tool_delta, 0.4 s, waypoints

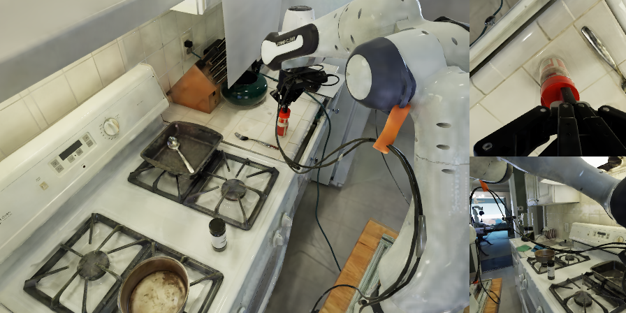R 181 651 879, 0 100 0, -92 -1 -38, 0. Camera 783, 0 71 70, 100 0 0

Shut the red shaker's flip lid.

R497495494500499498540
